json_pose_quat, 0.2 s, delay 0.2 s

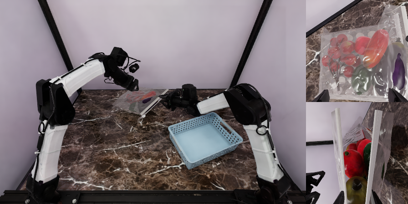R 493 -33 117, 54 81 -24, -14 -19 -97, 33. L 493 133 203, 45 -35 -82, -60 -80 1, 73. Camera -180 8 658, 77 1 -64, 0 -100 -1
{"right": {"position": [0.493, -0.033, 0.117], "rotation": [0.592, -0.751, 0.231, -0.179], "gripper": 0.033}, "left": {"position": [0.493, 0.133, 0.203], "rotation": [0.100, 0.906, -0.298, 0.282], "gripper": 0.073}}

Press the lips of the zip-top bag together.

{"right": {"position": [0.494, -0.034, 0.111], "rotation": [0.591, -0.750, 0.234, -0.181], "gripper": 0.017}}
